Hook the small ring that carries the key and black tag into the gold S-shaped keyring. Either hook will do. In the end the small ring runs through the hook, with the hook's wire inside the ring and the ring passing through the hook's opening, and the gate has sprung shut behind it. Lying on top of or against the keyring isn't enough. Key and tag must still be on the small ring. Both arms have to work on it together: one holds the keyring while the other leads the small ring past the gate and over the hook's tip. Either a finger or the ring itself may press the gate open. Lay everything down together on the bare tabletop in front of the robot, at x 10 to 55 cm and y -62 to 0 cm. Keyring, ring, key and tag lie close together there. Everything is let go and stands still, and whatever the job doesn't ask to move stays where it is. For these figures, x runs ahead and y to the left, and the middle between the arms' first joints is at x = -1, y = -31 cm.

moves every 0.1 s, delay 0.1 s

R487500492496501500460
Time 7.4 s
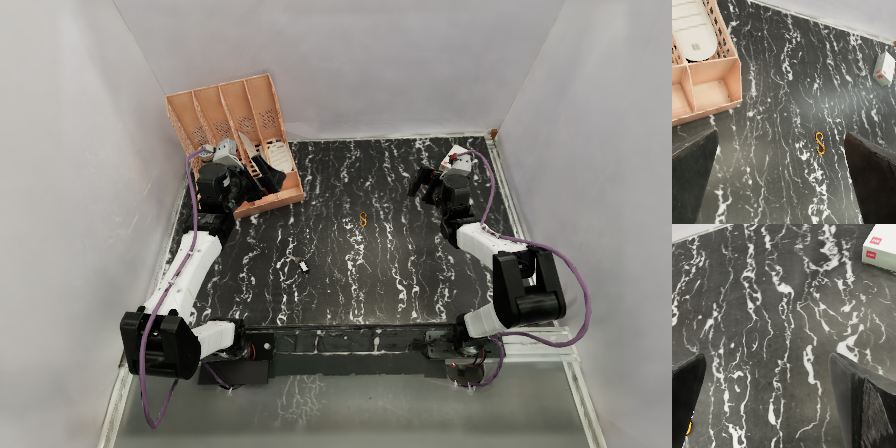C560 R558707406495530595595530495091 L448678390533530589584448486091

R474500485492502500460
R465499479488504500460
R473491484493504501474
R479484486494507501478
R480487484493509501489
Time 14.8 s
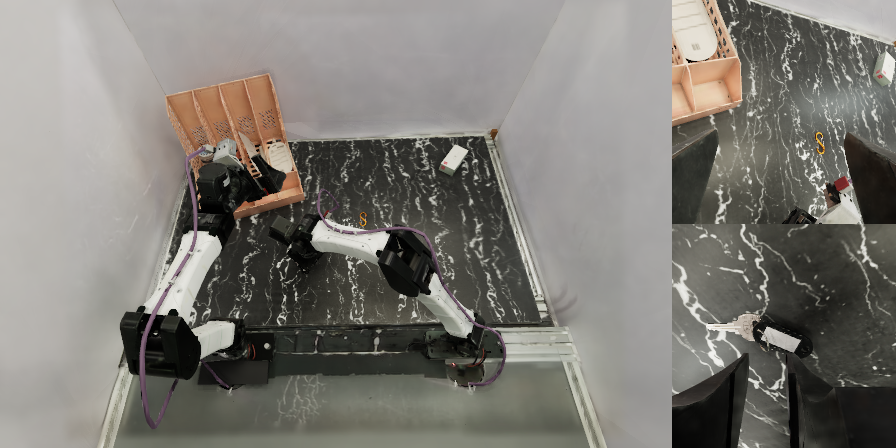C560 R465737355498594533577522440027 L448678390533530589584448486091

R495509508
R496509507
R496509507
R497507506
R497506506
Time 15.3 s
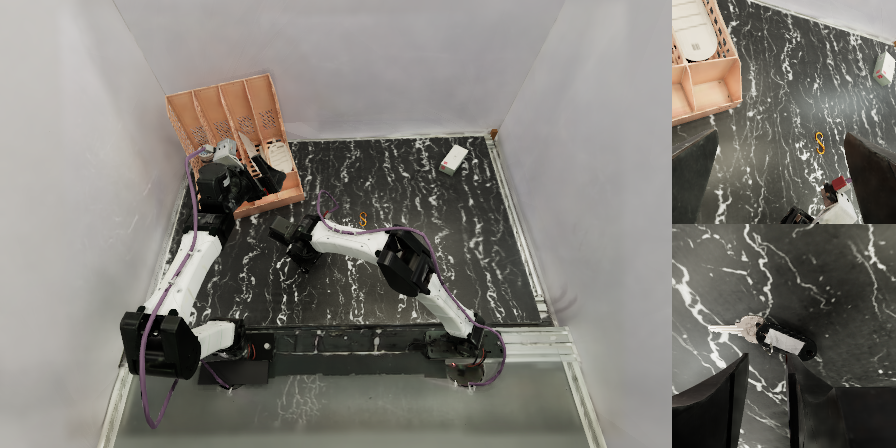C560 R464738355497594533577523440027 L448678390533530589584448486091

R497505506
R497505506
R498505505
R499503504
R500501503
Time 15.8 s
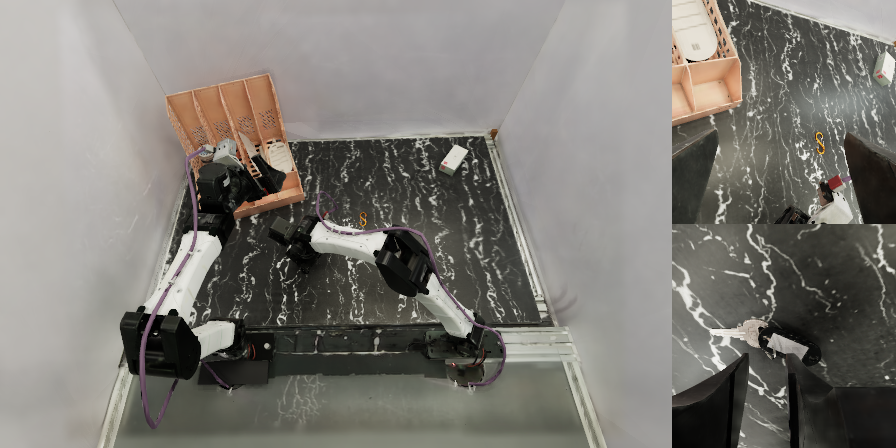C560 R463740356497594534577524440027 L448678390533530589584448486091

hold
hold
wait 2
R501501499
R501502500
hold
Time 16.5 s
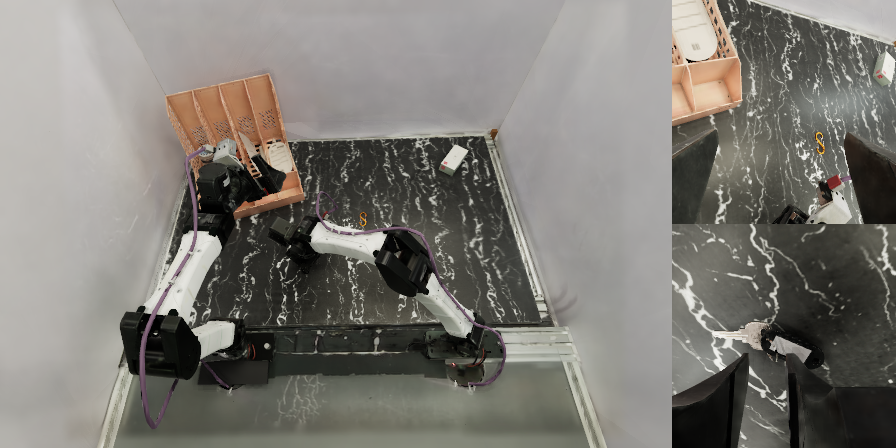C560 R463740356496594534577525441027 L448678390533530589584448486091

hold
hold
hold
R500500500500500500473 L500500500500500500460
R500500500500500500473 L500500500500500500460
R500500500500500500483 L500500500500500500460
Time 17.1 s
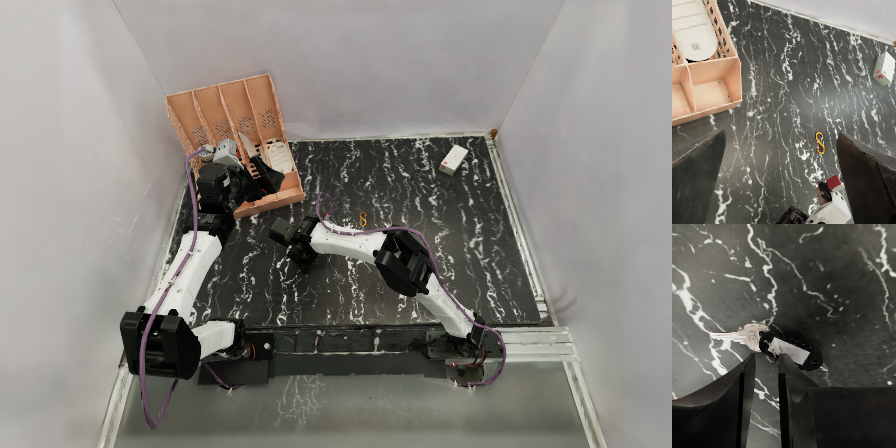C560 R463740356496594535576525441010 L448678390533530589584448486067

L500500500500500500485
L500500500500500500490
hold
hold
hold
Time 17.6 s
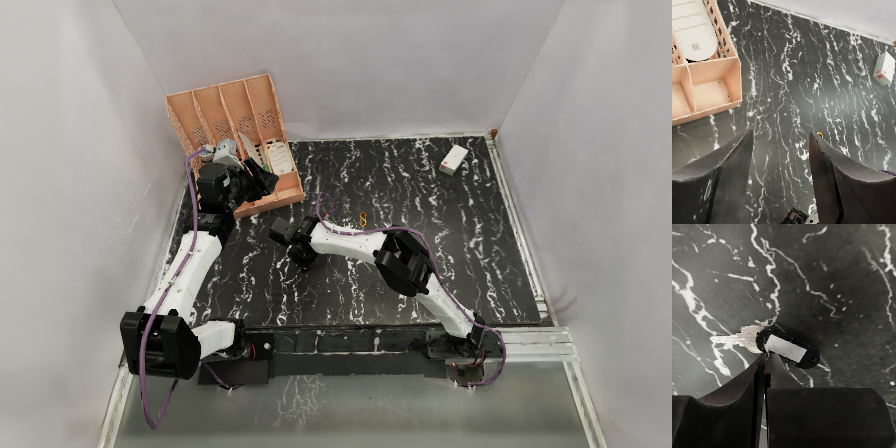C560 R463740356496594535576525441002 L448678390533530589584448486039

hold
R501496499
R501491499
R502481499
R502471499
R505457501504495496498
R508448503508489493498
R521448505511485490498
R534451507512483488498
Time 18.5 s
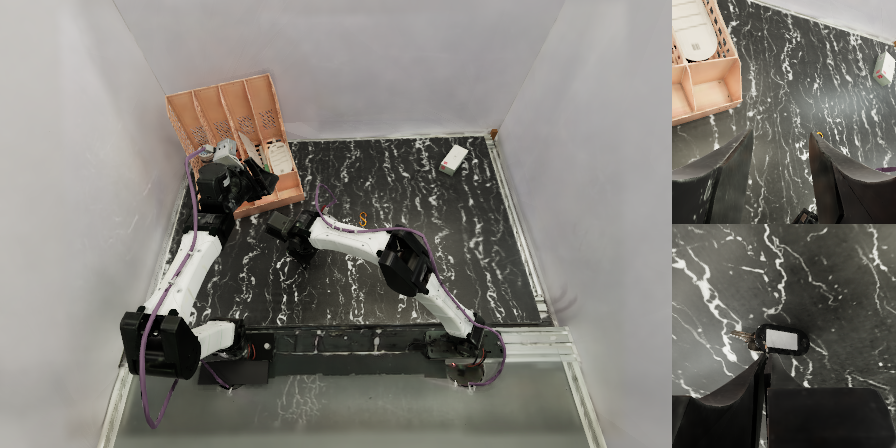C560 R464733357499593537580523444002 L448678390533530589584448486039

R535456505511485490498
R539456507512485492498
R540459509514484494498
R536466511513486496498
R534467516515485498498
